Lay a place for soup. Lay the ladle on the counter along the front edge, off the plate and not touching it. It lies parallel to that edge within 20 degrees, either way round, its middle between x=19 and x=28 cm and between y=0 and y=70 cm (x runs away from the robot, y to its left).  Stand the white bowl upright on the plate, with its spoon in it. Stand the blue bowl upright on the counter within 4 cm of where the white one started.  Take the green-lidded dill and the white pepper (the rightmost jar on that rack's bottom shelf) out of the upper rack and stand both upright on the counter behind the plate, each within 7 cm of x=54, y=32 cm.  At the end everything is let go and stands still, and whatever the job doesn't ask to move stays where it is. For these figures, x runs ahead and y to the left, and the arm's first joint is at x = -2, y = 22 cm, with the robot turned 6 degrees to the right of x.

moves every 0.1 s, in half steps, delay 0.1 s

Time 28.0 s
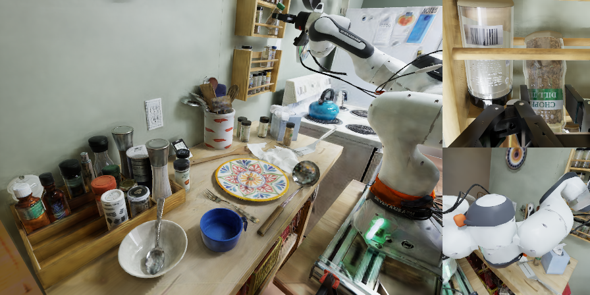C526 R565468560420483558441503420040e664526433

R531460477509498511490
R531458475509498511490
R543464467504498507490e536492474
R553472460e550484463
R561478448498498497490
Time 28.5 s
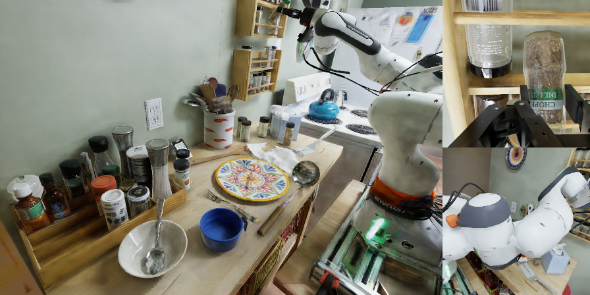C526 R570462556421479557441502419040e669524429

R564480434495498489490
R549484418492492481490
R532492410489488476490
R518492414487486477490
R508490440490490485490
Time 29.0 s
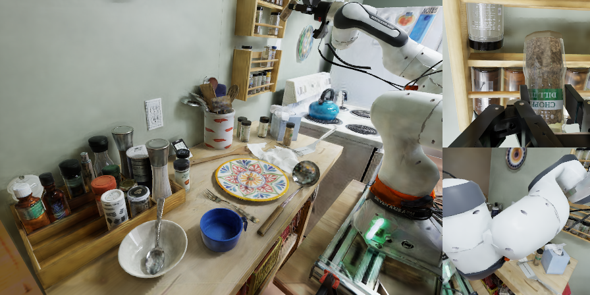C526 R580460543417489555444506417040e680518419

R505490449492490488490
R500488457493492490490
R501486458493490490490e516472470
R505482461493492493490e514470470
R509480466496494493490
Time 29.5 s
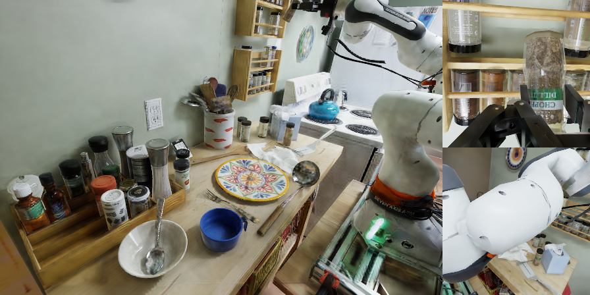C526 R579461535414499551449506414040e685514412

R510480467497494492490
R507480471498494494490
R507480471499494496490
R509478473499494496490
R506478477e506484484
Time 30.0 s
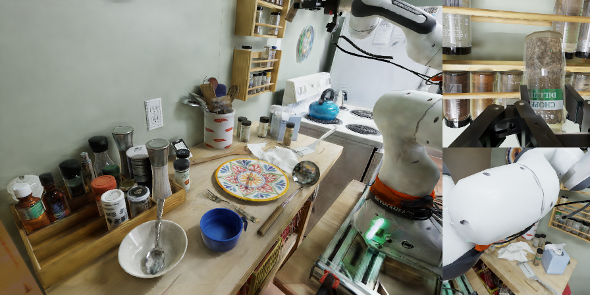C526 R580461531413504549451507413040e686510409

R508478483e504486488
R507478488
R506478491
R504480492
R506480494
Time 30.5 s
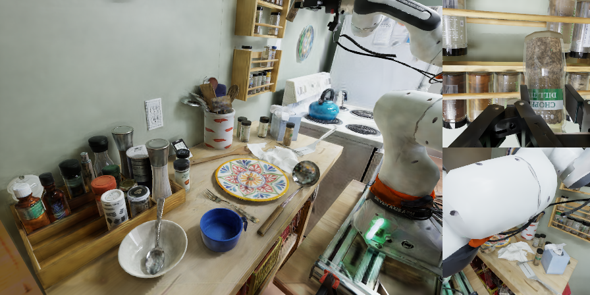C526 R580461529413505549452506413040e687509407

R506482494
R507486496
R506490501
R504494502
R501498504
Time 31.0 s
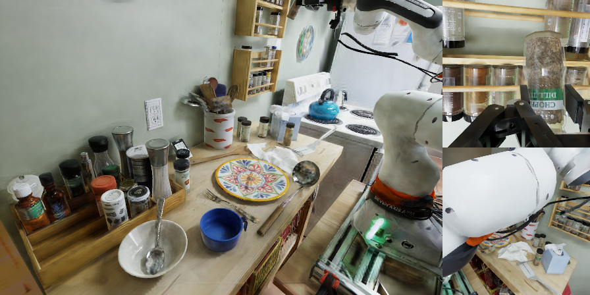C526 R581459528412505548452507412040e687508407

hold
hold
hold
hold
hold
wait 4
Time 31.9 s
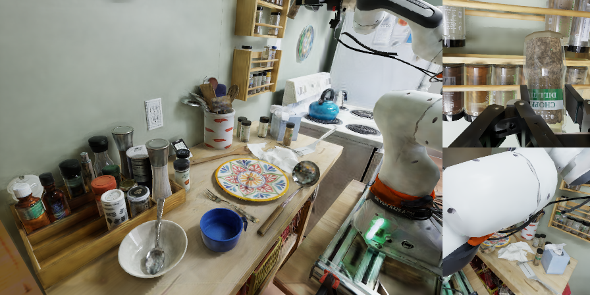C526 R581458529412505548453507412040e687509407

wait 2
R491518497499498498490e502502499
R462562486499494491490e502506499
R420630466497486481490e504510499
R377706433496476469490e508516497
R400668439498480475490e507512496
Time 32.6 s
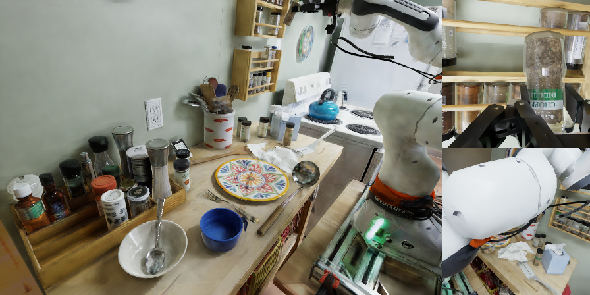C526 R575469527411510544457509410040e687509408

R386708407497474471490e510516493
R381748365497468466490e514518488
R410698384498476475490e515514486
R404736338497468473490e517518482
R408754287495460474490e521520477
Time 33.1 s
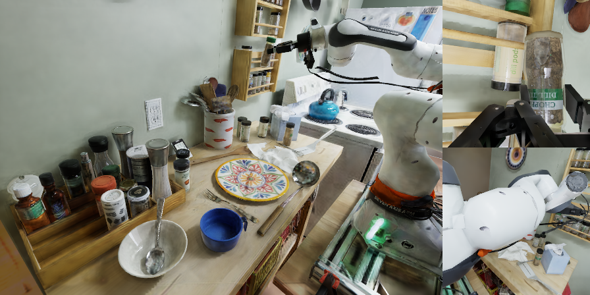C526 R551511510408529524478511403040e687513409

R437694324497468481490e520514475
R441702278493464483490e522516471
R451690243494460487490e524516467
R470640295496470491490e522510469
R475630268494468494490e522512469
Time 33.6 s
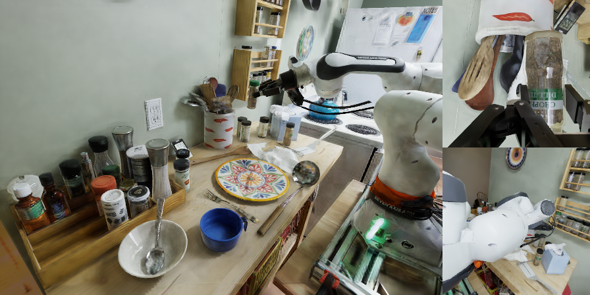C526 R534555467410543493510506401040e689518408

R484604260492466498490e523512466
R487590248491466501490e523512466
R496564271492470505490e521510467
R502532336494482506490e520504468
R509510408499494506490e517498472
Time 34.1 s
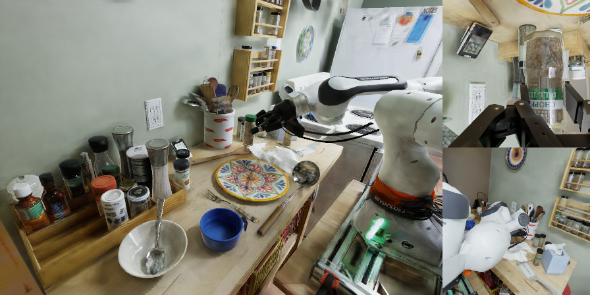C526 R530572426415542469534499406040e691521407

R511498459
R511496483
R511496491
R508496490
R508496490
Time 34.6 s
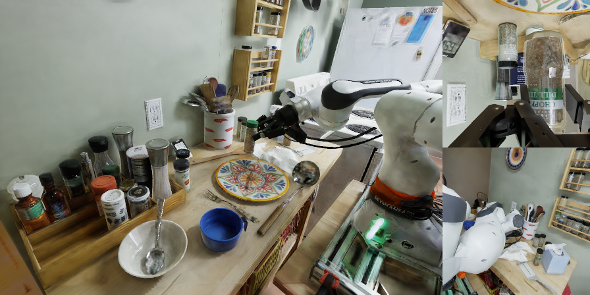C526 R530572422414541468535499406040e692521405

R507498488
R506498491
R504500495
hold
hold
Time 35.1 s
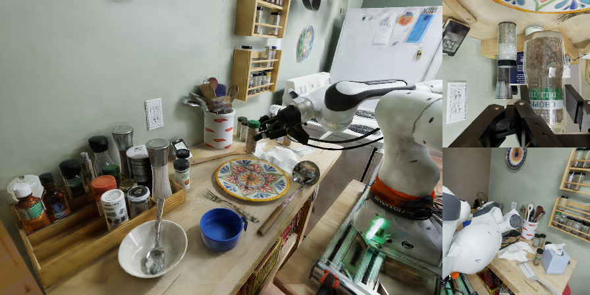C526 R531572420414541470533501406040e692520403

hold
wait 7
R469510508
R443522511499498498490
R422532513
R408538513
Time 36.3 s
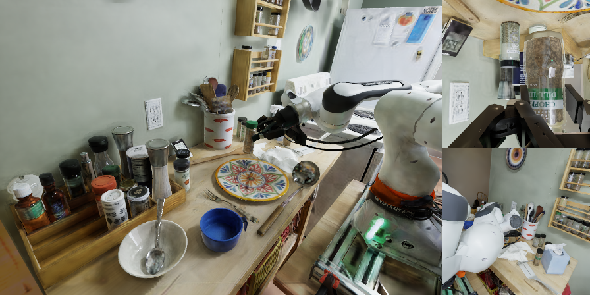C526 R528573421413540471532500405040e689521408

R404542518501494497490
R409542522
R413542524
R414542525
R419538522501498497490
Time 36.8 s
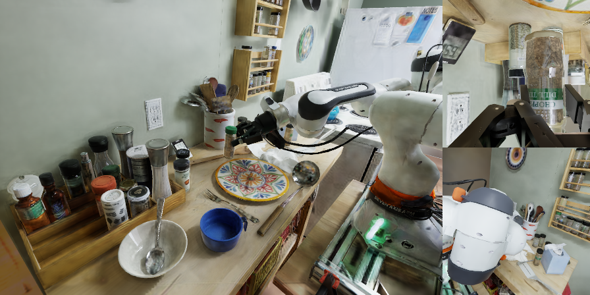C526 R509581423414541468535500406040e670522428

R419540515
R420540509
R433534508
R442532502
R452528500
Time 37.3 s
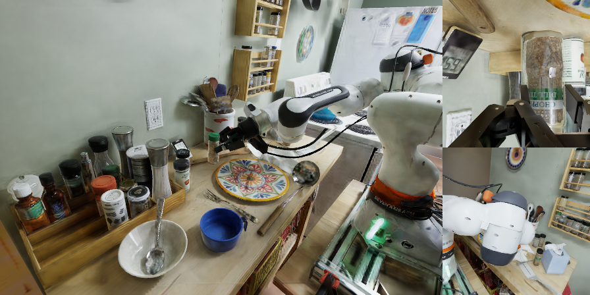C526 R496589423416543467537500407040e654524438

R461526499
R467522498
R477514501
R481512503
R487512506
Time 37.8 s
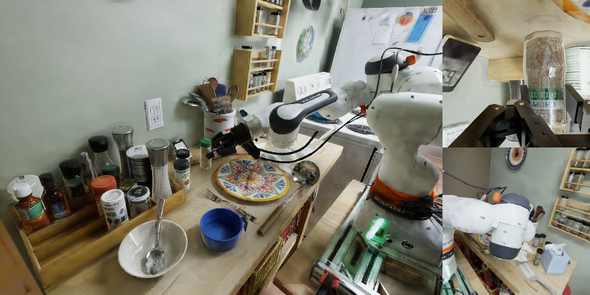C526 R491593422416543467537500407040e646526441

R490514507
R489514505
R489514505
R488512503
R489508505
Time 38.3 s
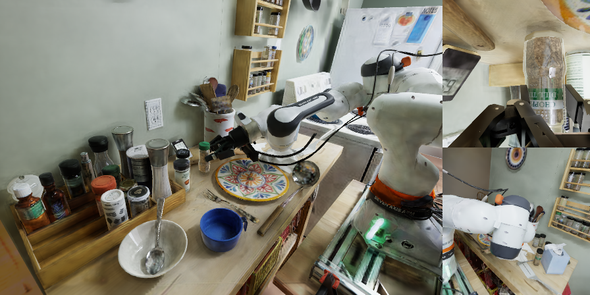C526 R490597421416543467536499407040e644528442

R492502505
R493500507
R496498508
R496498508
R497498507
R496498505
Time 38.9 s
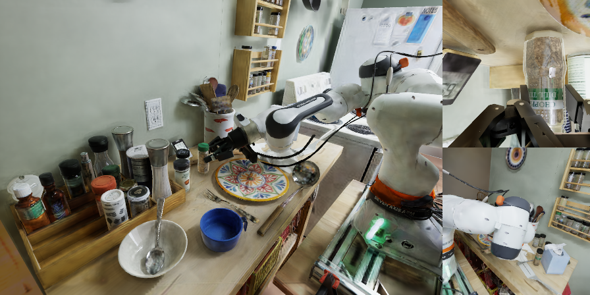C526 R489597422416543467536499407040e644529442

R498498504
hold
hold
hold
hold
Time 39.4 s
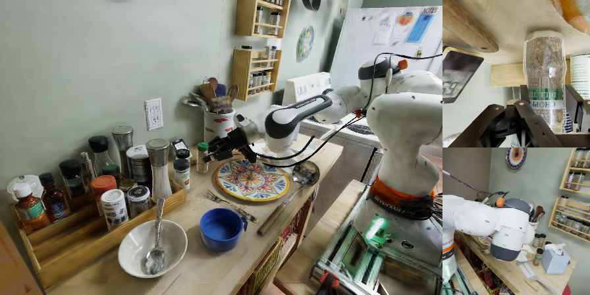C526 R488597422415541467536500407040e644530442

hold
hold
hold
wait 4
R502498496500498500516
R502498496500498500516
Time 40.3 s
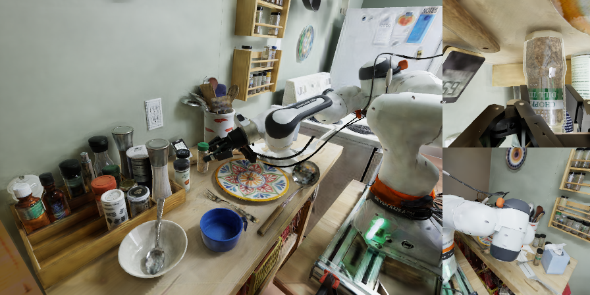C526 R488597423415541467536500407040e644530442

R502498496498498501516
R502498496498498501509
R518492502
R535486510
R553458518
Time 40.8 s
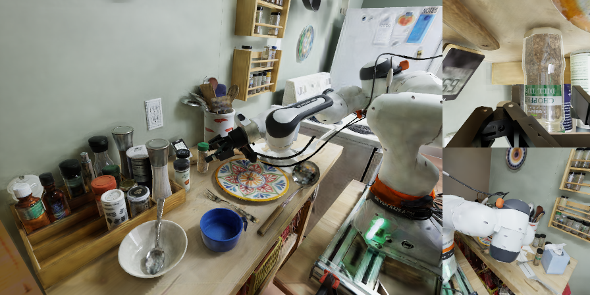C526 R490596423415541467536500407056e648530441

R568434523
R583414520501502497500
R593408513501506494500
R609420502501512487500
R622434492500518481500
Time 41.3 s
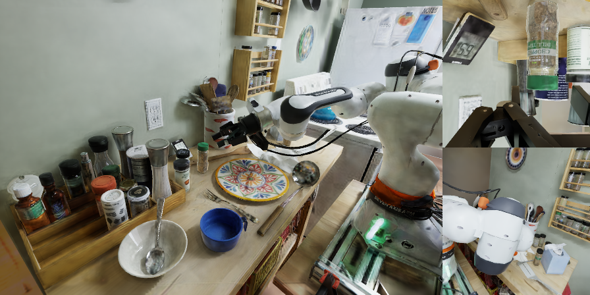C526 R501581429413538469534502406056e662526434

R622454485499520477500
R615470482499520477500
R599484483497518478500
R569498486497514481500
R554500488495512482500
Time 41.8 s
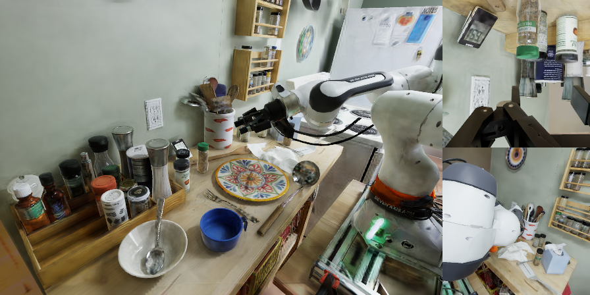C526 R520568428412542480524503403056e680512417

R544502490495510484500
R539500494495510484500
R537504495494510487500
R534506497494508487500
R529508497494508487500
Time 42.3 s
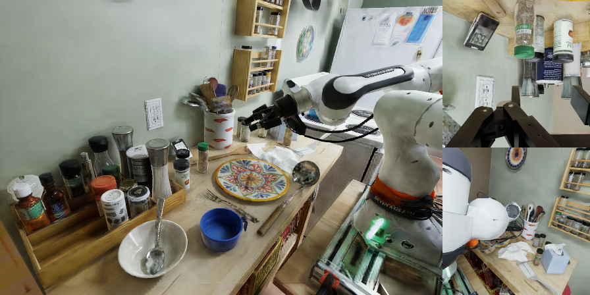C526 R527565427412545485519503402056e686506407

R525508498492508488500
R522508497493506490500e509482473
R522508497493506490500e509484473
R519508497493506490500
R515508497495506492500
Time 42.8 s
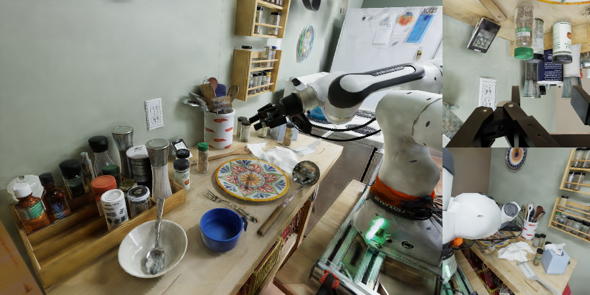C526 R531564427413547487516503401056e689504401

R511510498495504492500
R506512498495502492500
R504512499495502492500
R503512501495502492500
R503512501495502492500
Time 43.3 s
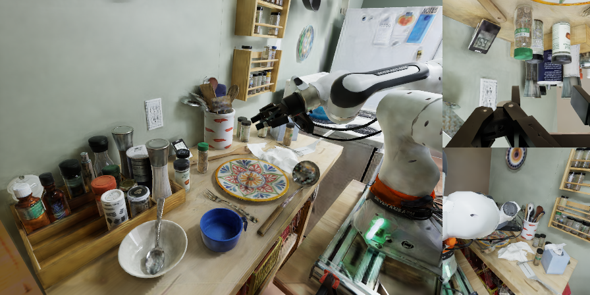C526 R532563427413547487515502401056e690504399

R504512502496502493500
R503510505498502494500
R502508506
R501504504
hold
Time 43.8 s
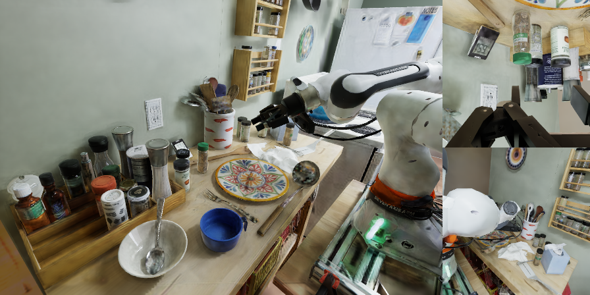C526 R533565427414550487514500401056e690502398

hold
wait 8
R498498504e499502503
R500500519499504498500e498500504
R503500541499508496500e494496506
R508500567499512491500e491488508
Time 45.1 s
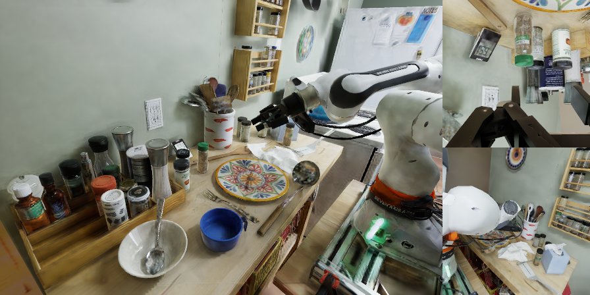C526 R533565429415551489513500401056e689501399

R512500591499516484500e485482510
R518498615498520479500e480472513
R523492638499526477500e474464515
R529486658500532474500e468456516
R533476674501538473500e463450517
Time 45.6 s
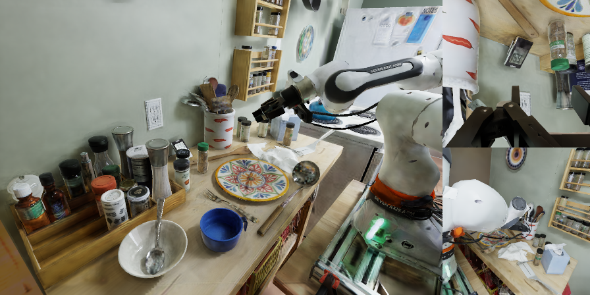C526 R536563447418557498501499400056e687499400

R539462687503544472500e457446519
R544444698503550472500e454444518
R548426705504554473500e452442517
R553406709506560477500e448440515
R558386708508564483500e445440515
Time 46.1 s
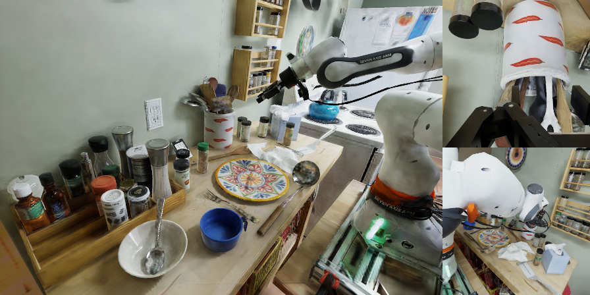C526 R545550485431568525469503405056e681492403

R563366702510568486500e444440513
R568350695512570492500e444440510
R570334684513572498500e443442508
R573322670514570503500e442444507
R573316651515570509500e443446504
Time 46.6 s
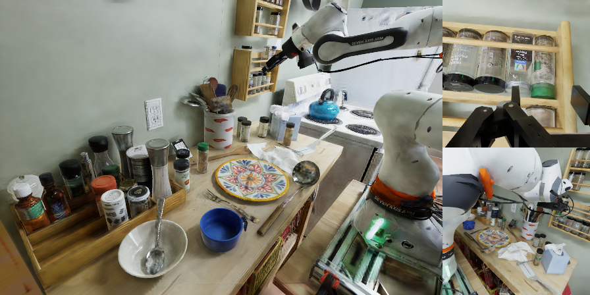C526 R557521520450566556432510427056e674484405

R573314634516566513500e445450503
R570316614517564515500e448454501
R568326596517558518500e451458501
R563340578517552518500e454462499
R558360563514544517500e460468497
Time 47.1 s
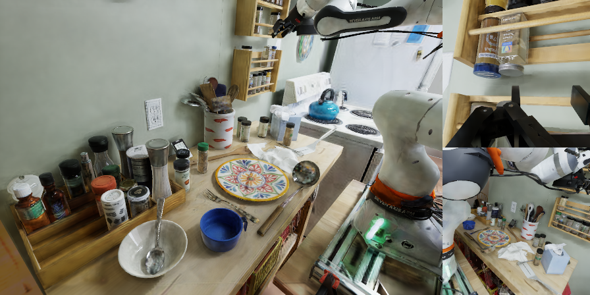C526 R568489539466554577410507456056e667478405

R551384548513538516500e466472499
R542410535508530512500e473478499
R530444524505522508500e480484499
R520472516502512503500e486488500
R512494511500508500500
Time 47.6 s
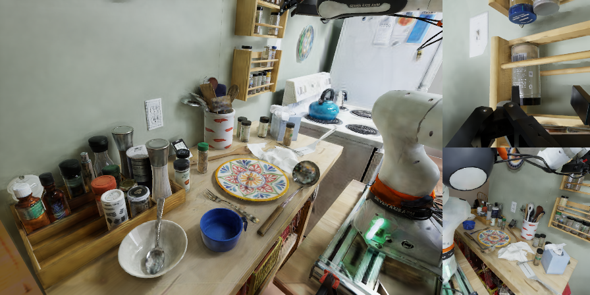C526 R575467546477545587403499475056e663475405

R510504508
R507508507
R507508507
R507508507498504494500
R506506506
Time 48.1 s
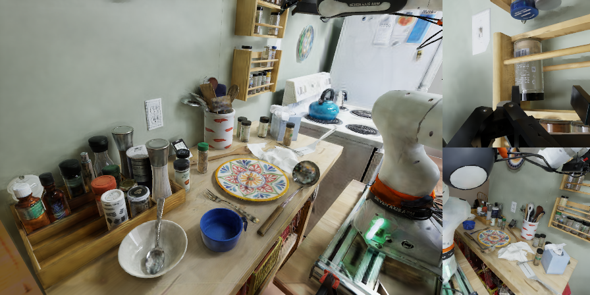C526 R576467546478545587403498477056e662474405

R503504505
R502502503
hold
hold
hold
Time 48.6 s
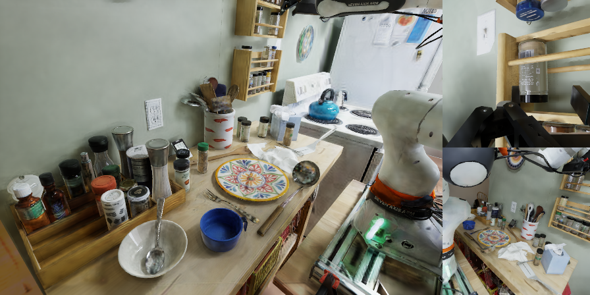C526 R576468547481545587402501478056e661473405

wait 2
R487512523501506502500
R474524548504516502500
R464530569508522502500
R461526578511526502500
R471510557510520501500
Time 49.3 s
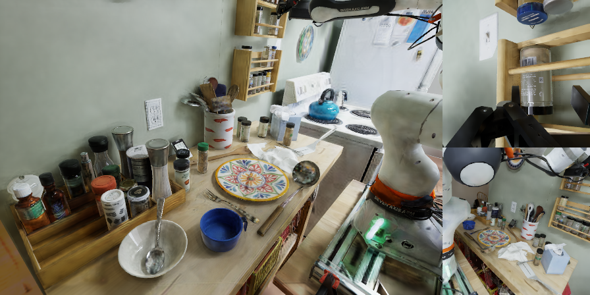C526 R572474555487544589401500486056e655473409

R484500556508514502500
R496496553507510500500
R504498550506508501500
R503504548504504499500
R500508540
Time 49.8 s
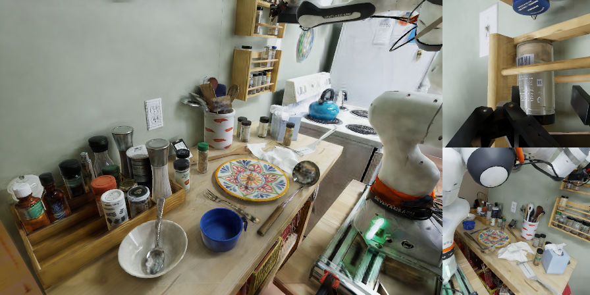C526 R570474563493541591400500492056e646474415

R498510537
R496512534
R496514527
R495514525
R496516527
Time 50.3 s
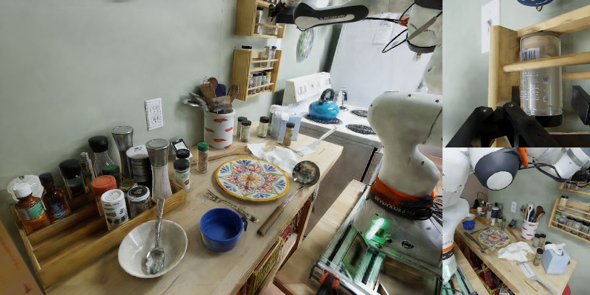C526 R570473567495540591400500494056e643475418

R495516529
R494516528
R495516522
R497516517
R496516512
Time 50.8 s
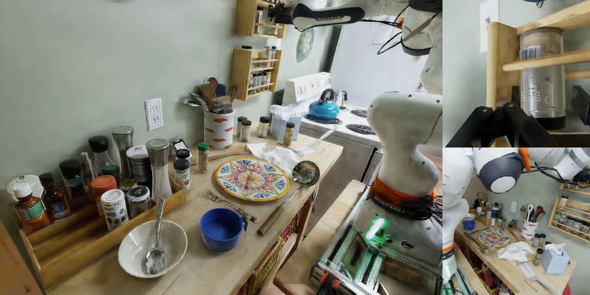C526 R570473570495540591400499494056e642477420

R498516511
R497516509
R497516509
R497510507
R497504502
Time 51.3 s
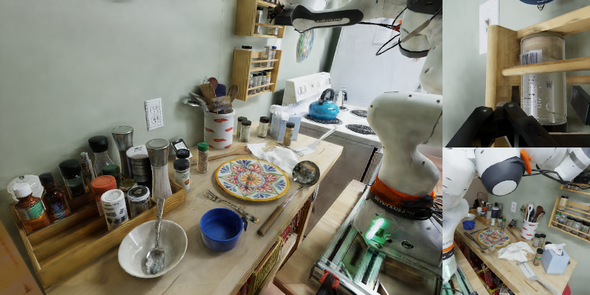C526 R570475572494540591400500493056e642478422

hold
R498494497
R499494496
R501496497
hold
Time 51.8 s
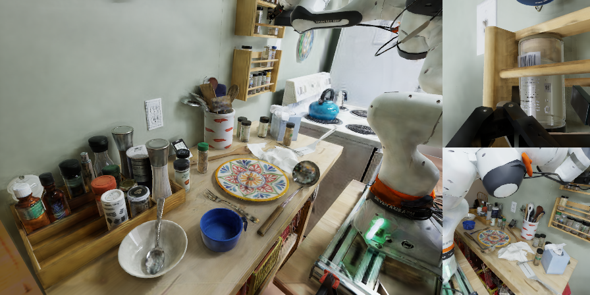C526 R569475572493541591400500492056e642479422

R503502498
R503502498
R503502498
hold
R503500498500502500460
R503500498500500500460
R503500498500500500460
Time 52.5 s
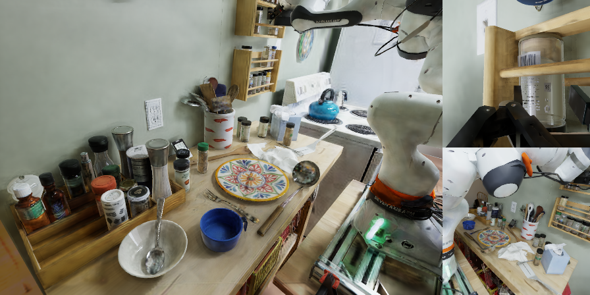C526 R569475572493541591400500492048e642479422

R502500499500500500460
R502500499500500500460
R502500499500500500460
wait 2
R498500494500492500490
R496500491500482500490
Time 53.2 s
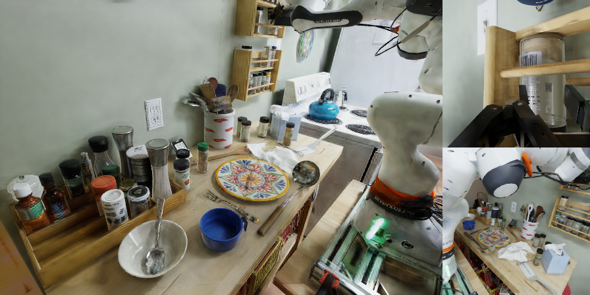C526 R569475572493541591400500492043e643479422

R494500487500472500490
R488500486499466503490
R486500485499464506490
R481500486499462506490
R479500490501472504490
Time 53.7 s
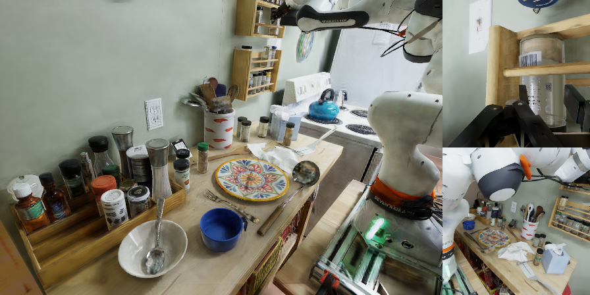C526 R570475570481541589402502479042e648481422

R481500493501480504490
R482500495501488504490
R482500495499492503490
R482500495499492503490
R482500495499494503490
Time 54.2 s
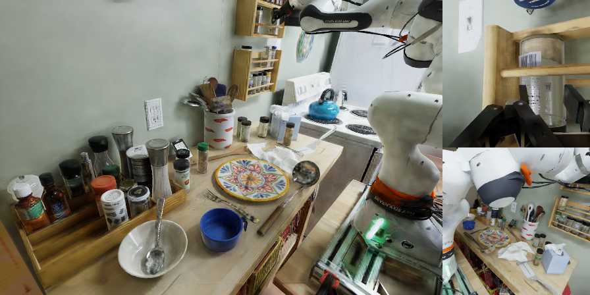C526 R569475569474541587404501471042e651484423

R486500497499494503490
R490500499
R496500501
hold
hold
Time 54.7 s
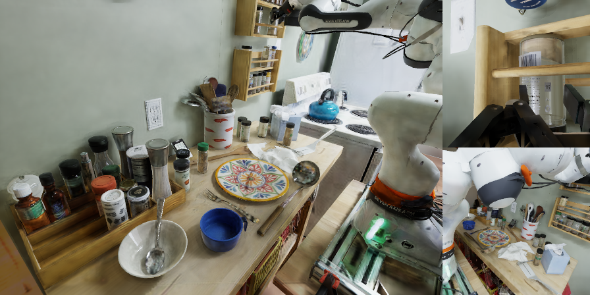C526 R568475569471541587405500468042e651484423

hold
hold
hold
R499500503500500500514
R498500501500500500514
R498498508497500499514
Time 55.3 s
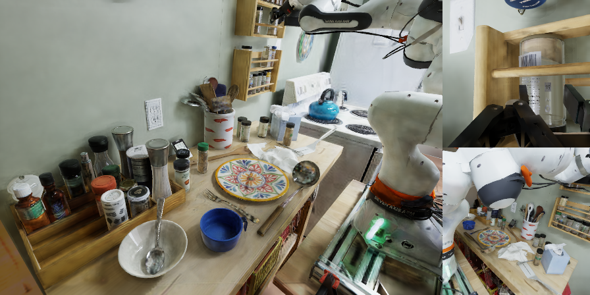C526 R568475569471541587405500468049e651484423

R497498514494502499507
R498498518
R498500523493502497500
R499502524492502496500
R500504526492504496500
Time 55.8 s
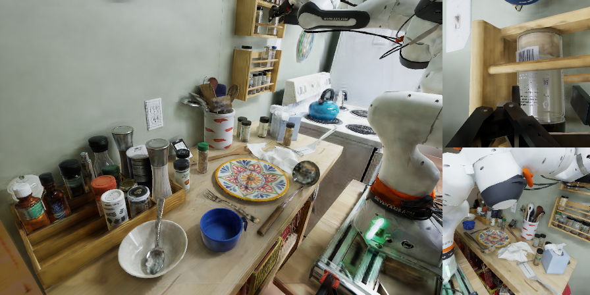C526 R567474570470542586405499467056e649485424

R503504522493504497500
R504504517496504498500
R506504513
R508504509498504497500
R510504508498504497500
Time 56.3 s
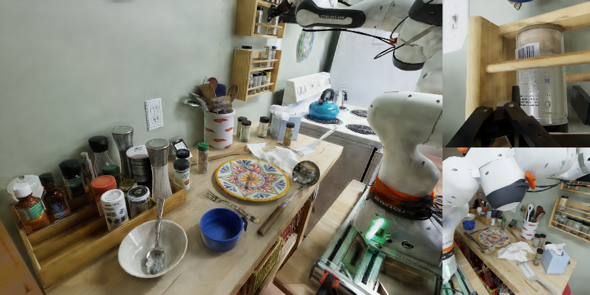C526 R566474572470544585406499467056e647486426

R507504507498504497500
R506504506
R502502503
hold
hold
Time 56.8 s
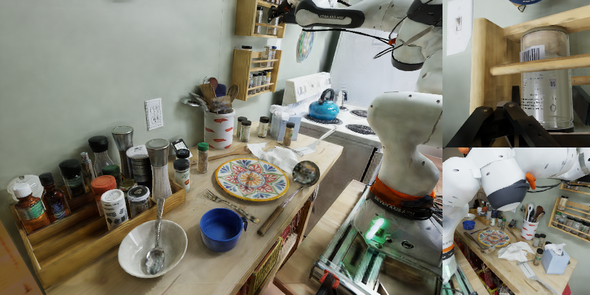C526 R566475573471545585405499468056e646486427

hold
R503498498
hold
hold
hold
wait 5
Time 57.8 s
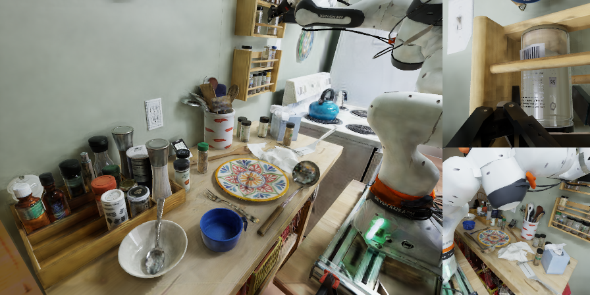C526 R567474573472545585405500469056e646486427

hold
R502502499498500501460
R501502497498500501460
R499500498500500500460
R499500498500500500460
R499500498500500500460
